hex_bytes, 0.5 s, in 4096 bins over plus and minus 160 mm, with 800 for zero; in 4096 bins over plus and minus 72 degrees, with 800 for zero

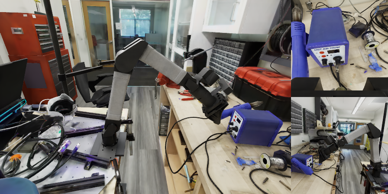R 331 366 524, 79 60 -15, -22 5 -97, 22. Camera 467, 1 44 90, 100 -3 0

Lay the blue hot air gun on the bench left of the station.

C7A745A2C8C37CF73AFFF
